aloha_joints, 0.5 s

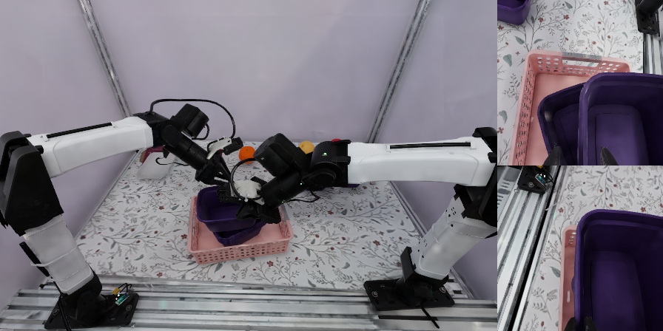R joints 68 90 75 -32 -12 -26, 123 22 200, 6 70 -71, 98 10 18, 5. L joints -40 98 86 -48 37 29, 246 52 206, -9 -71 -69, -98 -8 20, 28. Camera -225 11 638, 78 -3 -63, -5 -100 -2
[-0.703, 1.718, 1.505, -0.835, 0.652, 0.504, 0.31, 1.194, 1.576, 1.312, -0.555, -0.209, -0.460, 0.06]

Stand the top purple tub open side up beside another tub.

[-0.561, 1.627, 1.553, -1.084, 0.722, 0.667, 0.31, 1.169, 1.504, 1.233, -0.528, -0.029, -0.278, 0.00]
